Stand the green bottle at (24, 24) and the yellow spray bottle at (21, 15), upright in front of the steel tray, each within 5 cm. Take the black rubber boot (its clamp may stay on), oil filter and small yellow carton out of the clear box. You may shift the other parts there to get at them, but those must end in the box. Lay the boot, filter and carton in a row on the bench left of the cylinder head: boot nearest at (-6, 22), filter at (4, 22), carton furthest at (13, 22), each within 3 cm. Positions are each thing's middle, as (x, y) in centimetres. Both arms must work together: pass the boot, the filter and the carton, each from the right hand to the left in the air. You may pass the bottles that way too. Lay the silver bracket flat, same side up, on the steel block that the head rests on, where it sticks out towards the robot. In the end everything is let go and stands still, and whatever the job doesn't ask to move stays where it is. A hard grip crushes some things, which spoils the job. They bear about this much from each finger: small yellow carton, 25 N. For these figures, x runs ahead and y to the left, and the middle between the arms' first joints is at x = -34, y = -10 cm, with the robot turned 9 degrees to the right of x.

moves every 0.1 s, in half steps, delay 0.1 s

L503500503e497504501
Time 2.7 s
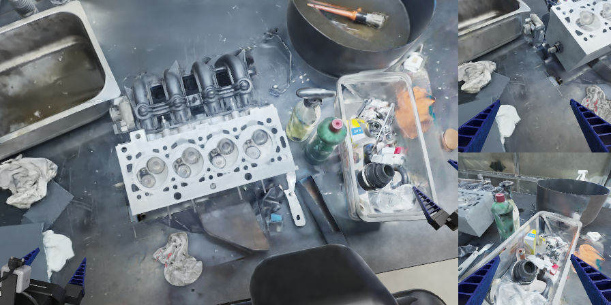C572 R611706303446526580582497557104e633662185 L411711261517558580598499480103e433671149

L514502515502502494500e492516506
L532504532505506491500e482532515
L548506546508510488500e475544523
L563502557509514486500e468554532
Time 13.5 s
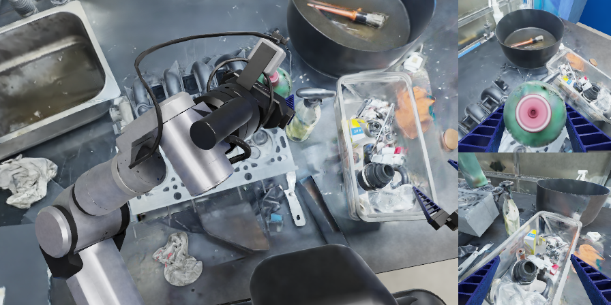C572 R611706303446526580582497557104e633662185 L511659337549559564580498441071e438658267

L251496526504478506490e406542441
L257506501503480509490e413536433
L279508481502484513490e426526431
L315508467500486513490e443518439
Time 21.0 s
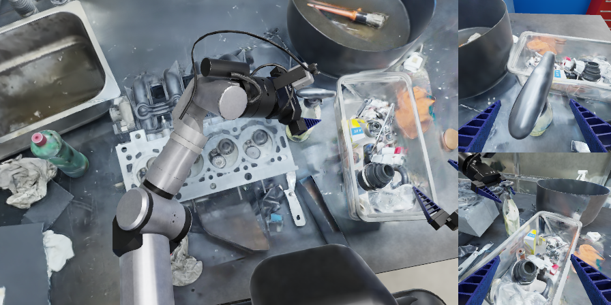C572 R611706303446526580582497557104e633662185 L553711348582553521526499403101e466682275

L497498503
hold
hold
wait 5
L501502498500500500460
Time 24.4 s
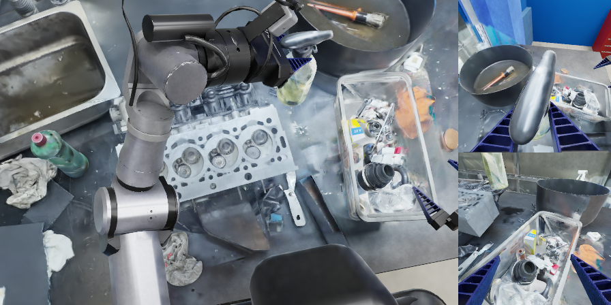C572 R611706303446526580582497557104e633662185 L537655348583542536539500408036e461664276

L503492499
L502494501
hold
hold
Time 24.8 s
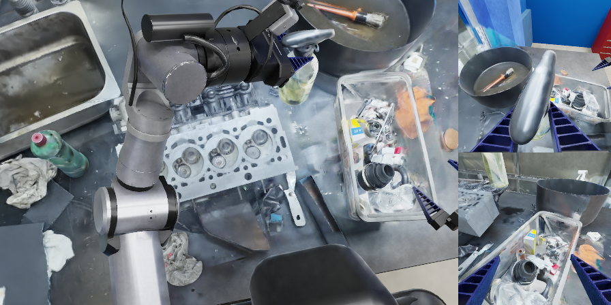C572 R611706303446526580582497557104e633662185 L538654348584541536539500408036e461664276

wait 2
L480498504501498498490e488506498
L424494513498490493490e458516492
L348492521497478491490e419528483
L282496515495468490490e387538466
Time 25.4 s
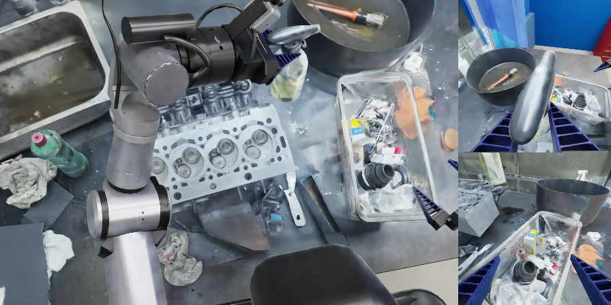C572 R611706303446526580582497557104e633662185 L527652349583538540544499410036e454666274

L240500495496460494490e369540445
L222506468497454501490e365538423
L226508438499452508490e370532404
L249510412499452515490e384520394
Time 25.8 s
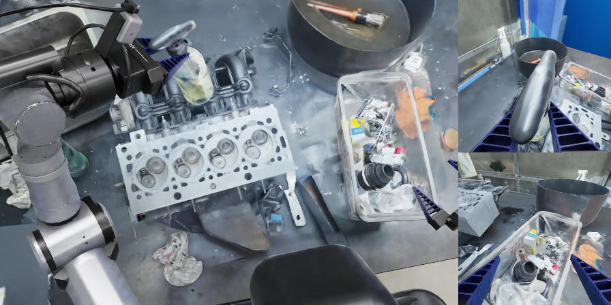C572 R611706303446526580582497557104e633662185 L465651344565538566572496430036e427673260

L291508398499456523490e405506392
L341502400498462525490e429494402
L391500417497470522490e452488423
L439502450497484514490e475492456
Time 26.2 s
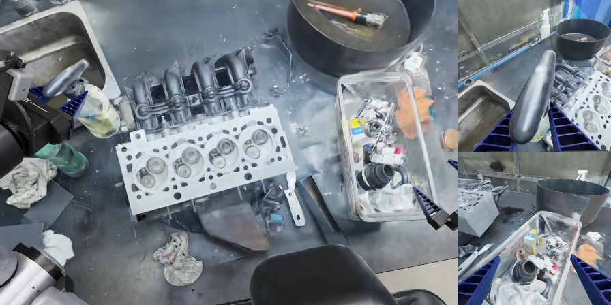C572 R611706303446526580582497557104e633662185 L433651326541545579587507451036e411673243

L477506480498494506490e491496482
L493506496
L498504499
L497504501
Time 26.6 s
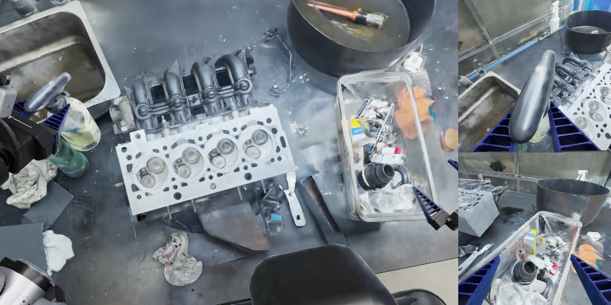C572 R611706303446526580582497557104e633662185 L428651322535548581589510455036e409674238

L497504501
L498504499
L498504499
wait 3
L497524509498502499490e503514503
L489584528496504494490e511560506
L477660543494504487490e525618500
L463718534491498484490e541652480
L456734506491492484490e552654458
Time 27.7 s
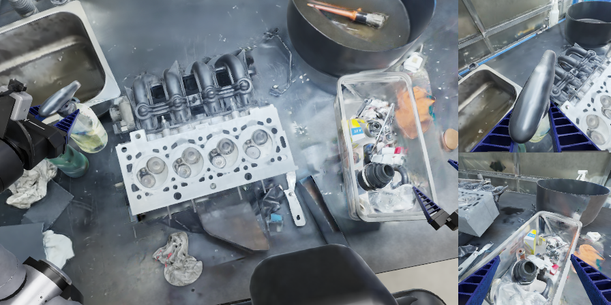C572 R611706303446526580582497557104e633662185 L423681329539549578588504454036e413691236

L460710482492488485490e554630446
L472638478493490489490e538580456
L489552488497496495490e515530480
L498504499
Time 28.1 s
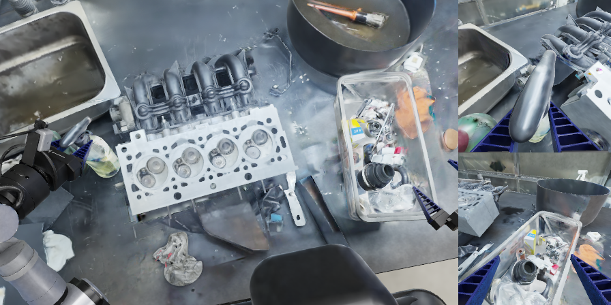C572 R611706303446526580582497557104e633662185 L417711326538550578591495459036e420711229

L502496501
L504498501
L504498501
L504498501
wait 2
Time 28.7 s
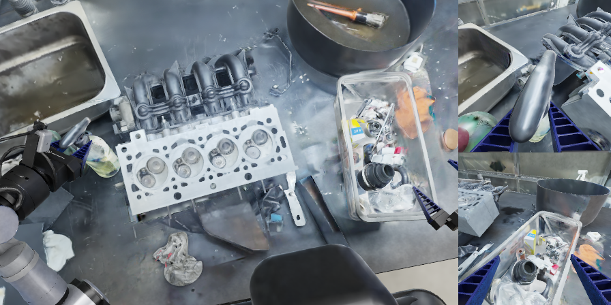C572 R611706303446526580582497557104e633662185 L417711326538550578591495459036e421711229

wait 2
R501500498500500500481 L500502500
R501500498500500500481 L500504500
R501500498500500500489 L500506500
R503500497 L500504500500500500534
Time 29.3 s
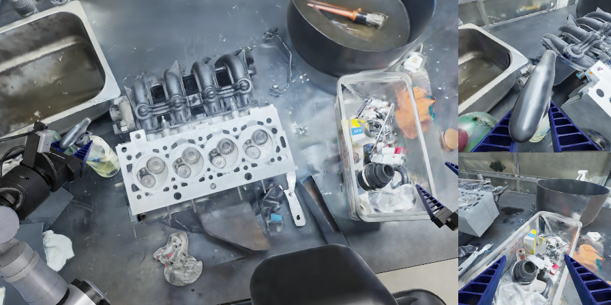C572 R611706303446526580582497557086e633662185 L417711326538549578591495459036e421711229

R503498497 L500504500500500500534e491496484
L501508498497500501525e491496484
L497514495495500503507
L499510497
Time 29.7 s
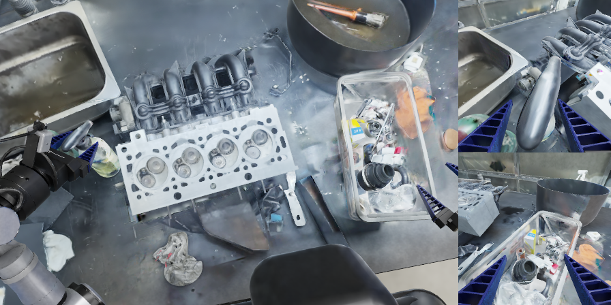C572 R612706302446526580582497557085e632661185 L417710326538548579591496459068e420711227

L499510497
L501508498
L501506498
L499504497
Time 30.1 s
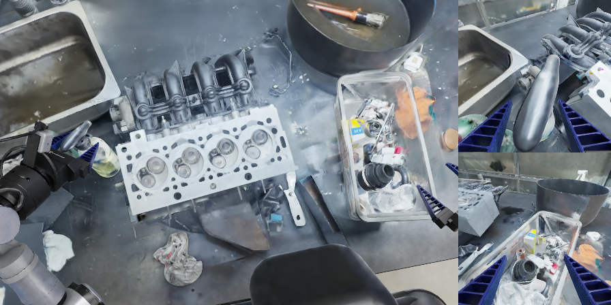C572 R612706302446526580582497557085e632661185 L417711326538549578591496459068e420711227

hold
hold
hold
hold
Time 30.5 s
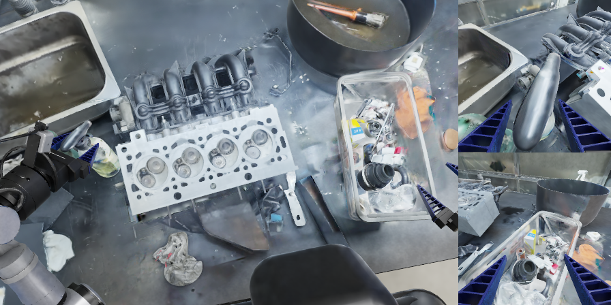C572 R612706302446526580582497557085e632661185 L417711326538550578591496459068e419710226

hold
L497488501504500506500e496496494
L493450502517504525500e480482478
L503404503530512548500e460462461
L536378499538524563500e448440449
L587384491539536572500e446424442
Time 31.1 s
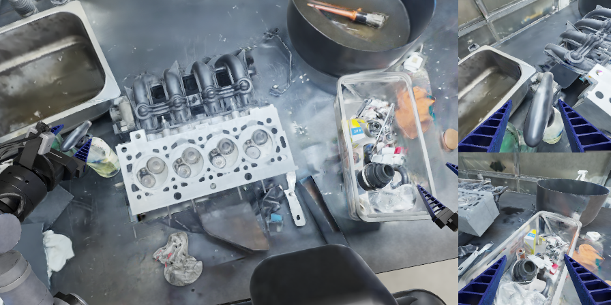C572 R612706302446526580582497557085e632661185 L417698326531546583586524455068e414705221

L634414477535546571500e450414441
L669456462526554561500e460412449
L669496449515554549500e470416463
L642518447507546536500e481432475
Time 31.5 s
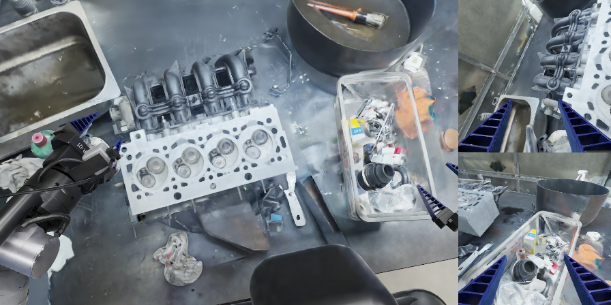C572 R612706302446526580582497557085e632661185 L449683320541543581540571442068e404687210

L591520461502528520500e490458486
L537508483500512506500e498484493
L510500495
L503496499
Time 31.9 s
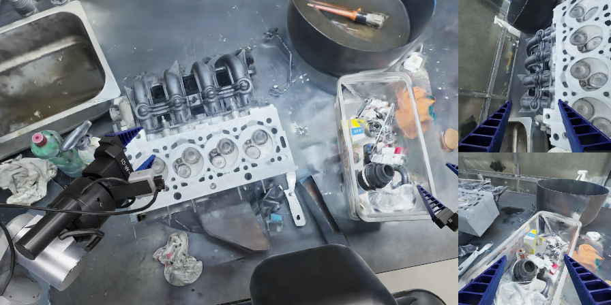C572 R612706302446526580582497557085e632661185 L460686315546547575526574438068e402680208

L503496499
L502496501
L502496501
L502496501
hold
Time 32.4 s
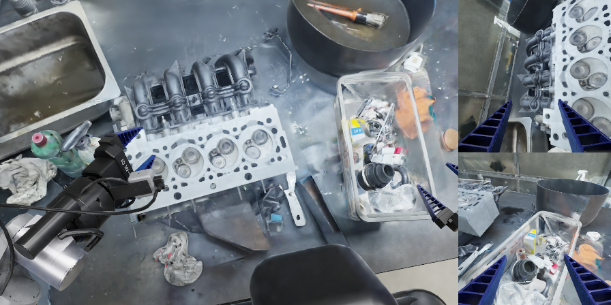C572 R612706302446526580582497557085e633661186 L460686315547547575526574438068e402680207

R497504501498498499500e503500503
R494510504497494497500e512496515
R489518509494486492500e523492531
R485528514490478486500e532490549
R481534519489472482500e539486566
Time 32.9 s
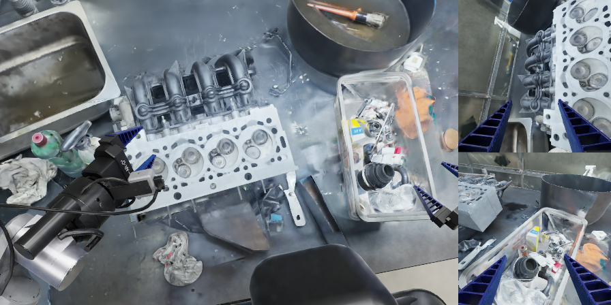C572 R610709303441531575578496563085e636660190 L460685315547546575526574438068e402680208

R480538523488468479500e541482579
R481542525485466476500e538480593
R482544530484464472500e533478604
R484544535483462469500e525476614
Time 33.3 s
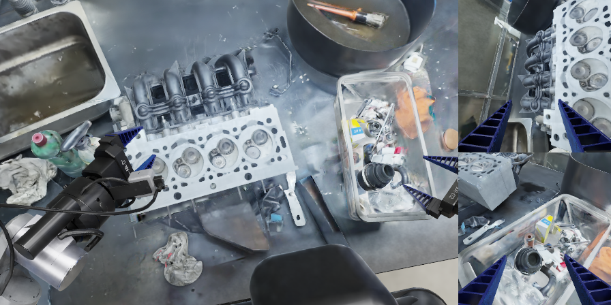C572 R606718307432548556560493580085e643656207 L460685315547546575526574438068e402680208

R487540538484460467500e516474621
R489534545487462464500e503472623
R490530549487464462500e490472623
R489524551490464461500e478474621
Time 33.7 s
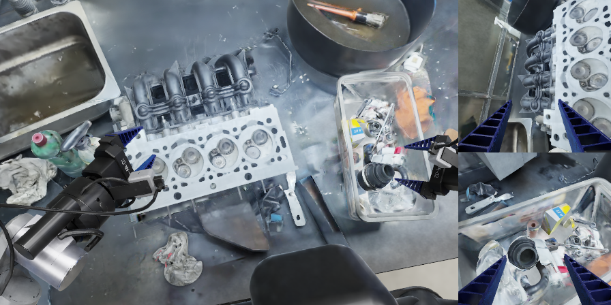C572 R603728316437573526530492595085e645650235 L460685315547546575526574438068e402680208

R490516556492468461500e468474614
R489510558494472462500e460476607
R488506555495474465500e456480595
R486498554498476468500e451480583
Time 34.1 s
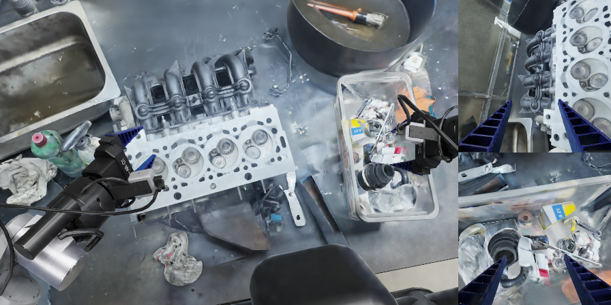C572 R601730326453588511509492599085e639645254 L460685315547546575526574438068e402680208

R490494549501482471500e452480566
R489496539501486477500e460486550
R490496528499490483500e468492538
R494496519499494489500e480496523
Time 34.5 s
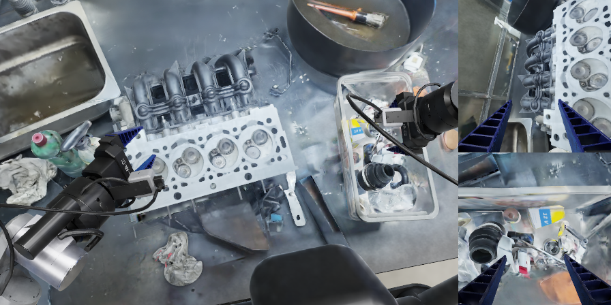C572 R599730334469595506495492600085e631642267 L460685315547546575526574438068e402680208

R499498508e493498508
hold
hold
hold
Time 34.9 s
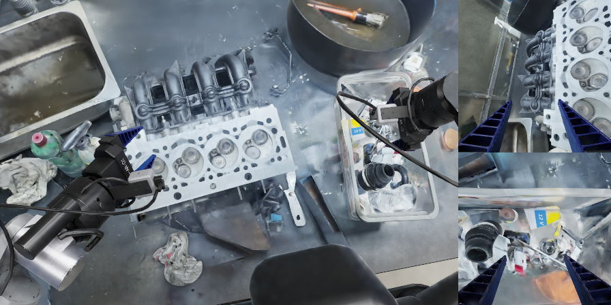C572 R598729336472596505493493600085e628642271 L460685315547546575526574438068e402680208

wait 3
R492510504499498496500e490500509
R473530512496496488500e466500537
R447552518494492481500e439502562
R437566519493488477500e421508571
R441564514494488479500e422512562
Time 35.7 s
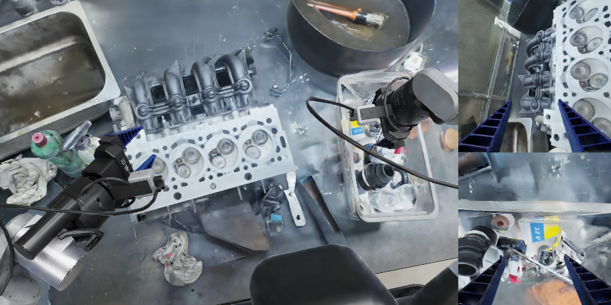C572 R591737339482598501488497599085e620642278 L460685315547546575526574438068e402680208

R460544508496492486500e447512539
R487518502498498493500e478506514
R497504501
hold
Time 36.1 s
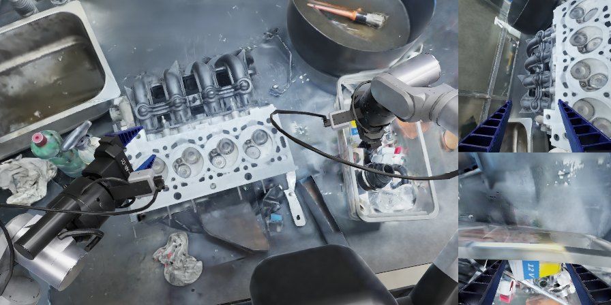C572 R584744340491600498484501599085e610644286 L460685315547546575526574438068e402680208

hold
hold
R499502502502500501495 L501500498500500500529
R499502502502500501495 L499500497500500500529
R500502500500500500493 L499500497500500500517
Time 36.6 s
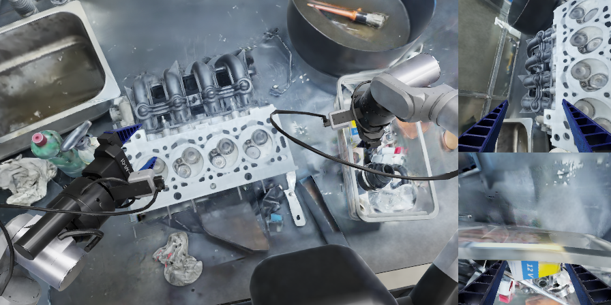C572 R584744340491600498484500599081e610644286 L460685315547546575526574438087e402680208

R500502500500500500493
R500500500500500500493
R500500500500500500493
R498500499500500500493
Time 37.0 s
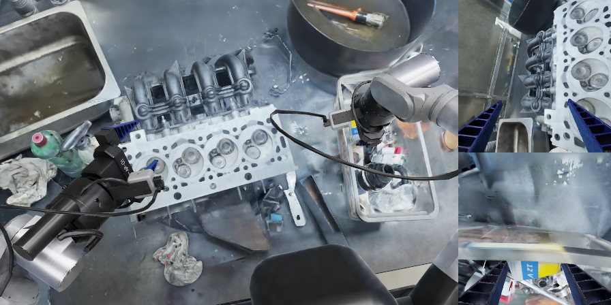C572 R584744340491600498484500599071e610644286 L460685314547546575526574438097e402680207

R498500499500500500493
R500500500500500500493
R500500500500500500493
R499500502500500500493
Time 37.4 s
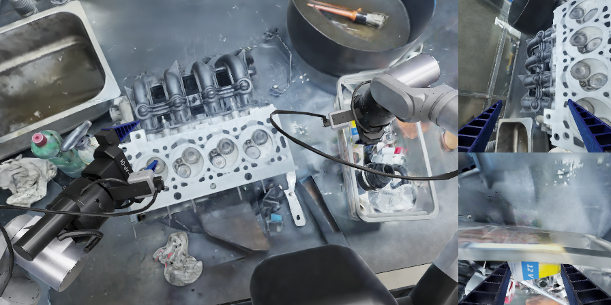C572 R584744340491600498484500599062e610644286 L460685314547546575526574438097e402680207

R499500502500500500493
R500500500499500502495
R501500498499500502495
R500500500500500500506
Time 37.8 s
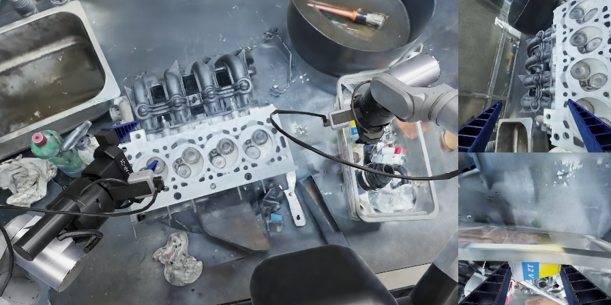C572 R584744340490600498484500599061e610644286 L460685314547546575526574438097e402680207

hold
hold
hold
R501482504504492501500e507492492
R503436511514472503500e527472471
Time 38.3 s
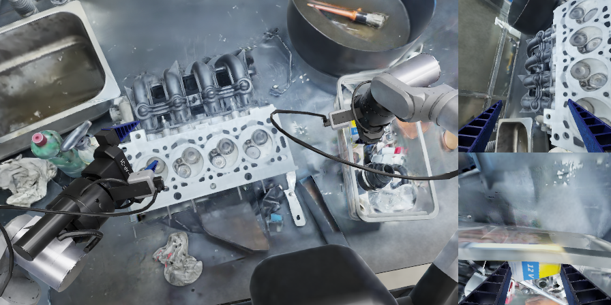C572 R584744340490600498481500598061e613642283 L460685314547546575526574438097e402680207

R504384518526452504500e550454445
R499356516534438505500e563452426
R496356507539436504500e565464419
R492378499535446503500e556480428
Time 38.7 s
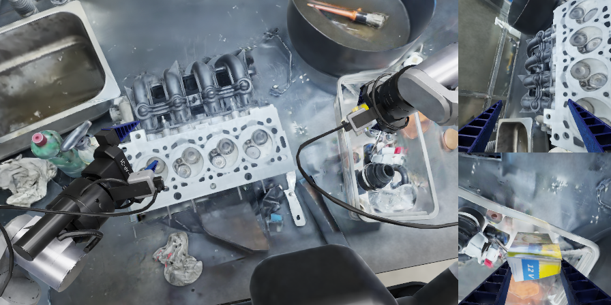C572 R585721343486598513448481583061e620636275 L460685314547546575526574438097e402680207

R493424496523464499500e535494453
R497470497511486499500e515498482
R499492497
hold
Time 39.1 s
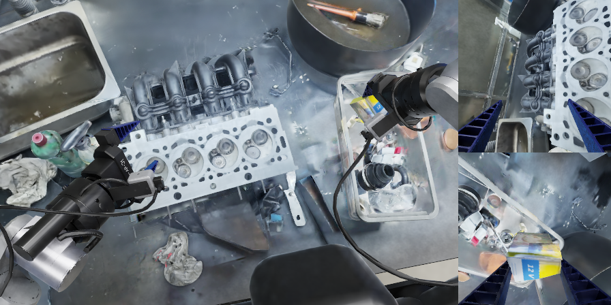C572 R584708343482596523432471567061e627634266 L460685314547546575526574438097e402680207

hold
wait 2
R494498504503496499500e497498503
R476490515509482492500e488494511
R449478527518462485500e475488519
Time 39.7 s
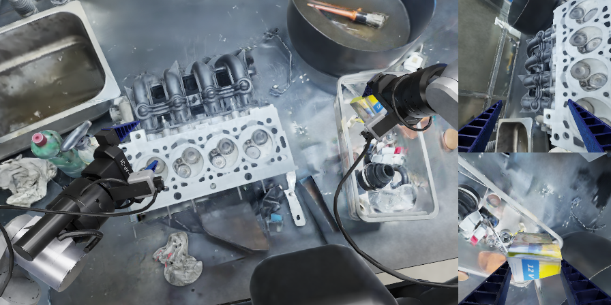C572 R584707343482595524430471565061e626634266 L460685314547546575526574438097e402680207

R418466536526444479500e464482526
R392458538532430473500e454478529
R362450534538418468500e445476532
R334444522543408466500e438476534
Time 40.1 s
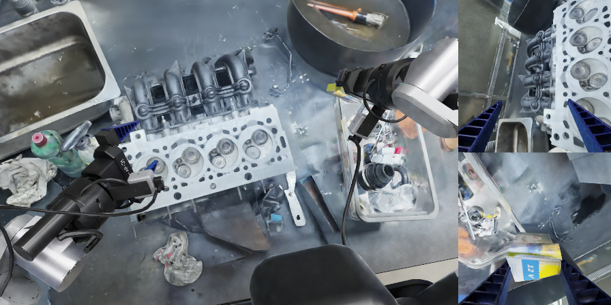C572 R566700351486592537405477521061e618630271 L460685314547546575526574438097e402680207

R312444502546402465500e432478532
R294448479548396463500e426480532
R284454453550394464500e421484528
R284460426549394466500e420486524
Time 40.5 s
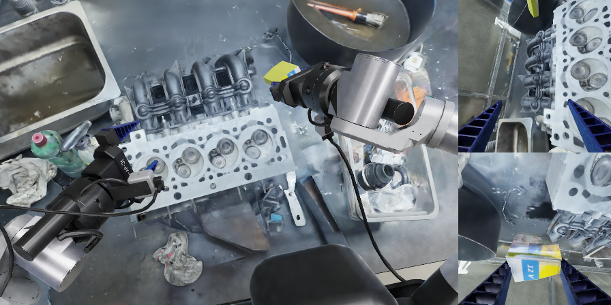C572 R526688351475580554415509448061e604626278 L460685314547546575526574438097e402680207

R293468401548398470500e422490520
R309474383549404474500e425494515
R334480373545414479500e433498511
R363486374537426485500e441500507
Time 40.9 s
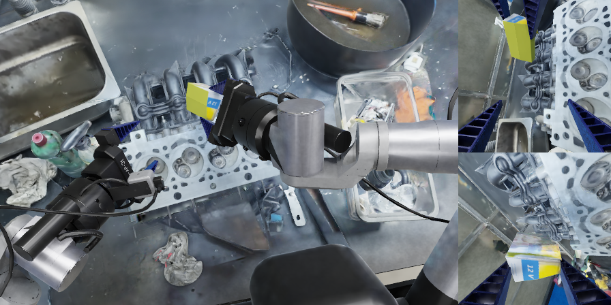C572 R485682331451568555475549417061e588624282 L460685314547546575526574438097e402680207

R394492388531438489500e452502505
R424494413523454493500e463502502
R456498447514474496500e478502501
R484498480506490500500e491500501
